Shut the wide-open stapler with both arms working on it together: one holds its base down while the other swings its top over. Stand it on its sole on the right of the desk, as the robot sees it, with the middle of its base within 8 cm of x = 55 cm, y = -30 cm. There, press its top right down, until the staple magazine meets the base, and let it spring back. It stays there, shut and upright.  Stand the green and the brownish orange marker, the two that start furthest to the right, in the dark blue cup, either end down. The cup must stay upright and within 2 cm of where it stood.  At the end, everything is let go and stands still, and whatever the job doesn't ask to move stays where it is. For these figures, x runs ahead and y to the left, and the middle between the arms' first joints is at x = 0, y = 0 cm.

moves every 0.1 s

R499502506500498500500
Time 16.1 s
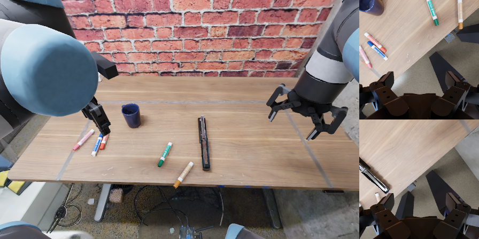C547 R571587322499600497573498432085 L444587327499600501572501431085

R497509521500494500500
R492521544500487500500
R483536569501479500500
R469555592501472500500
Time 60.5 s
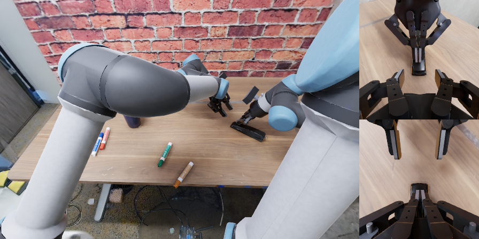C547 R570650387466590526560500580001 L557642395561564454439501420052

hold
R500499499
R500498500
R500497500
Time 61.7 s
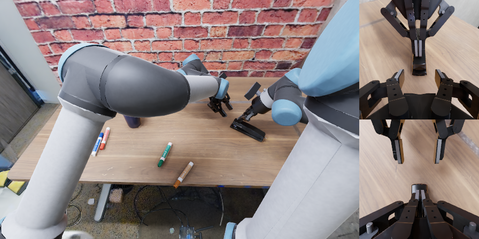C547 R570645387466591525560501580001 L557642395561564454439501420052

R526440489501500499540
R534439485501500500540
R535446484501500500540
R534454485501500500540
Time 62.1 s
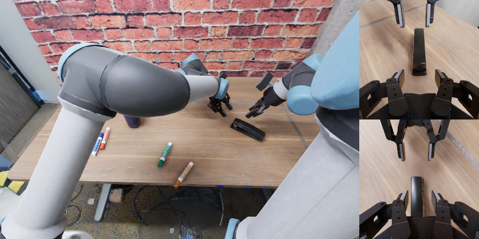C547 R577631383466591525560501580040 L557642395561564454439501420052

R525467489501500500540
R516478493501500500540
R509486497501500500536
R504491499501500500523
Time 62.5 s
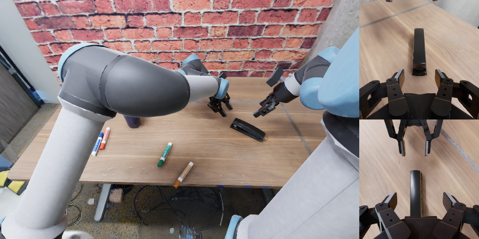C547 R582625381466590525560501580078 L557642395561564454439501420052

R502494501501500500509
R501495501
R501496501
R501497501
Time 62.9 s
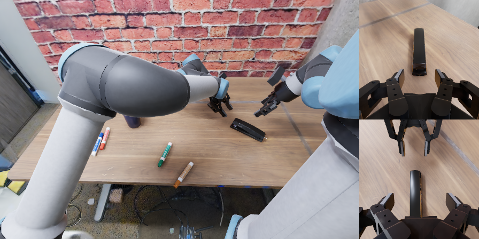C547 R582624381466590526560500580085 L557642395561564454439501420052

hold
hold
hold
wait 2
L497486494500504500500
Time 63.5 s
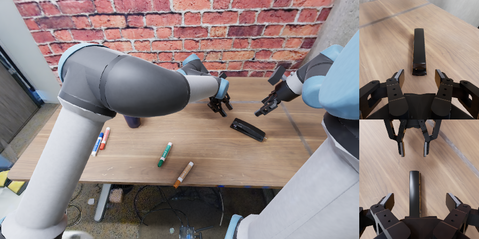C547 R583624381466590526560500580085 L557642395561564454439501421052

L493472489500508500500
L493473490500508500500
L495477492500506500500
L497485495500504500500
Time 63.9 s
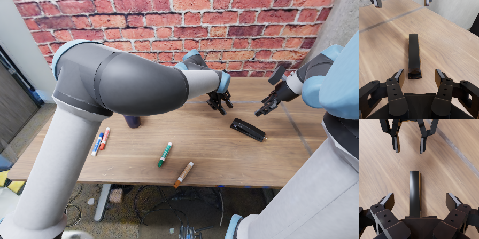C547 R583624381466590526560500580085 L555637393558564450435500424052

L499492498
L500496499
L501498500
hold
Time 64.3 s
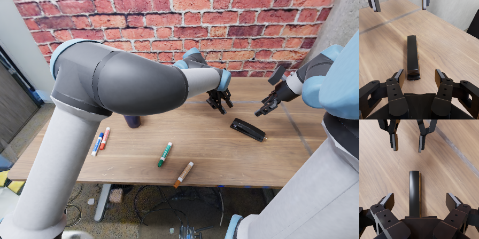C547 R583624381466590526560500580085 L555636393558564450434500425052

hold
L501501497501501500500
L499505490503505501500
L496511480505510502500
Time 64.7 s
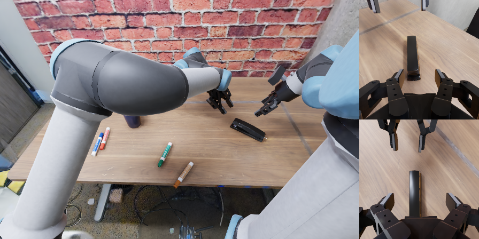C547 R583624381466590526560500580085 L555635392557565450433501426052

L491517467507517504500
L485523454509525506500
L478527442510532507500
L470529432511540507500
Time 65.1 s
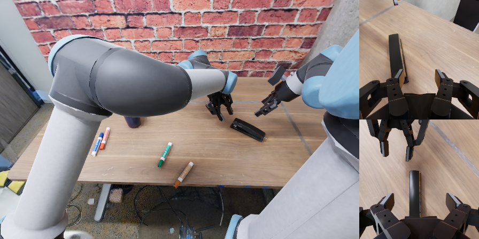C547 R583624381466590526560500580085 L552640383544571445421503439052

L462529425510546507500
L453527420509552506500
L445523419506556506500
L439518420503559505500
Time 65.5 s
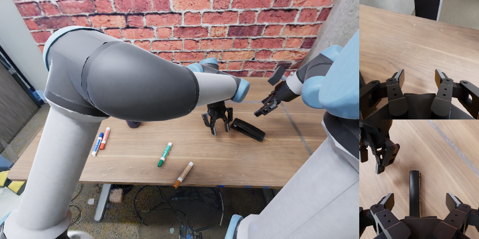C547 R583624381466590526560500580085 L544646367520577440404502471052

L434512424500560505500
L432506430496559504500
L433501438494556504500
L437497447492551503500
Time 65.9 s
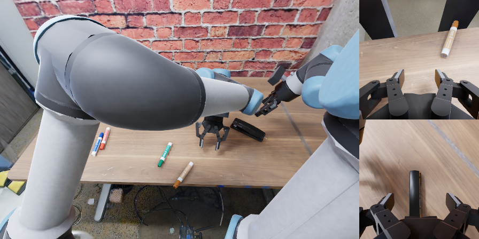C547 R582624381466590526560500580085 L529648349486577438402498520052

L444494457491545503500
L453494467491537503500
L465495476493527502500
L477497485495517502500
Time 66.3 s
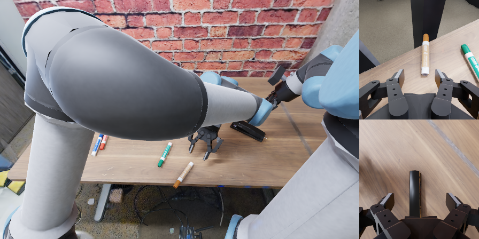C547 R582624381466590526560500580085 L516646339462572443416499555052

L487499491497510501500
L493500494498505501500
L496501496
L498501497
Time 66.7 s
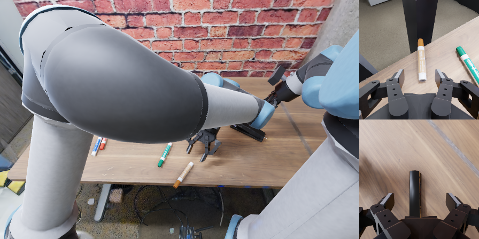C547 R582624381466590526560500580085 L514646337458571444420500560052

L498501498
L499501499
L499501499
hold
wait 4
